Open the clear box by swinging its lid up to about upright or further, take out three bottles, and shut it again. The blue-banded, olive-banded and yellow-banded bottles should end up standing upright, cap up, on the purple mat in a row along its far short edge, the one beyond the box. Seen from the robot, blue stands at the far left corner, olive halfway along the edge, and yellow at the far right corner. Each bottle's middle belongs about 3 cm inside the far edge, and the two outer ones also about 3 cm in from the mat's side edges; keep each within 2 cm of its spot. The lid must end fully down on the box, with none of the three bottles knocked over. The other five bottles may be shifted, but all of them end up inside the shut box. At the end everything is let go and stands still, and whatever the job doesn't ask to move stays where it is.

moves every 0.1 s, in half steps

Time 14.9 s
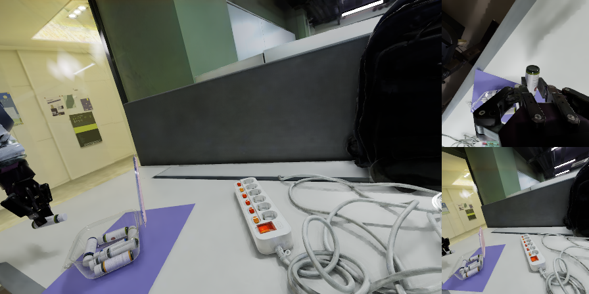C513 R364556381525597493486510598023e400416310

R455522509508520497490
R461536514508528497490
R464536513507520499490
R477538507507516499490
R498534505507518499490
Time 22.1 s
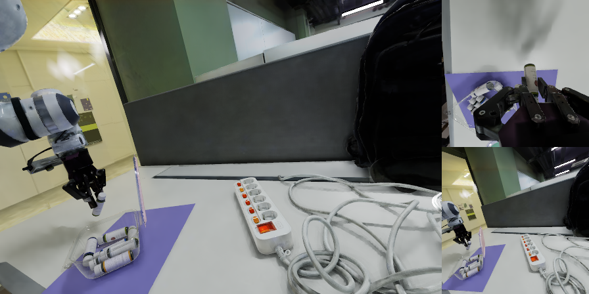C513 R390560403515599492525504597022e415425319

R557502538493504462490e458536532
R557500534491504461490e456538531
R557500529492502464490
R564502524492504464490
R571504518492504464490
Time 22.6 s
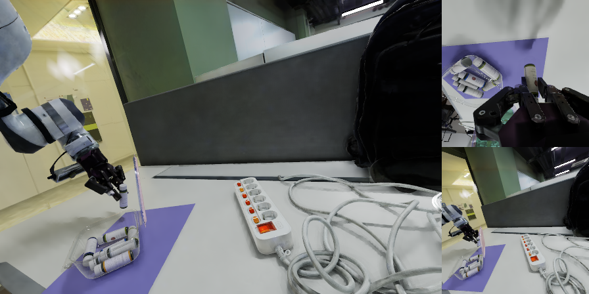C513 R407561410547587483529503596022e406434327

R566504509490504463490
R562504503493504462490
R557510499495502472490
R548516499497500481490
R542514499497502488490
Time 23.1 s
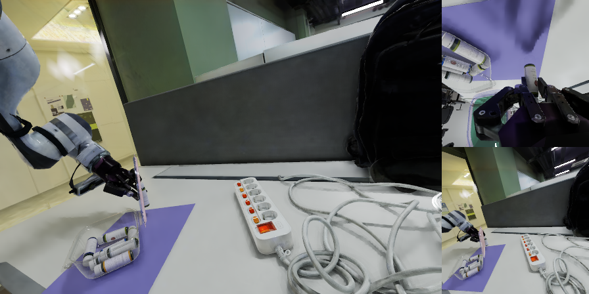C513 R422564409567571477531501595022e401444332

R526516500499500493490
R510520502
R509518500
R510516498
R507514499
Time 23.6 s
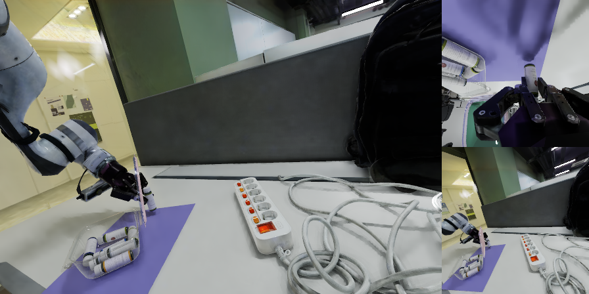C513 R425568409569569477531501595022e402447333

R504514500
R502514501
R501516503
R501510503
R501504503
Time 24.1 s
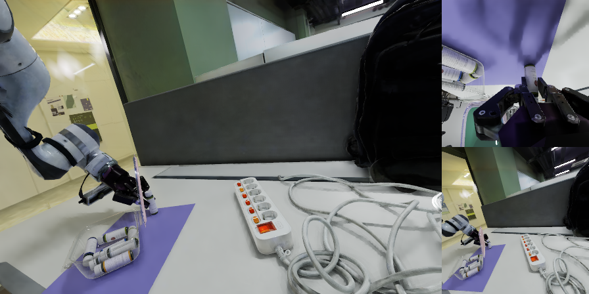C513 R426571409569569477531501595022e402449334

hold
hold
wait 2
R500500500500502500527
R500500500500502500527
R481476505499500502527
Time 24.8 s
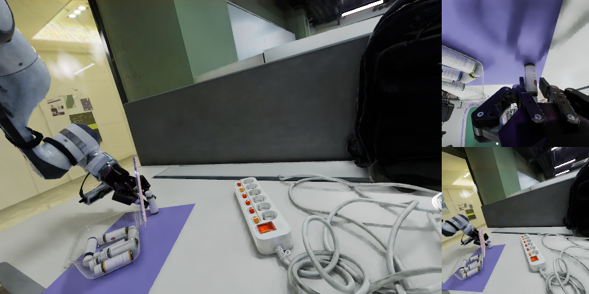C513 R426570410569569477531500595034e402448333

R463454510499500502520
R455434498498490504511
R457436483497478507500
R474454456498470510482
R488464442500468511482
